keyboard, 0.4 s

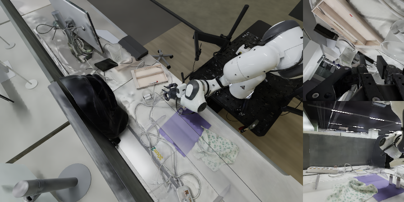R 94 878 548, -53 51 67, -51 44 -74, 25. Camera 1032, 0 89 45, 100 0 0

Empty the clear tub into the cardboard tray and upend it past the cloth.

> a36 f18 w7 k11 e10 j13
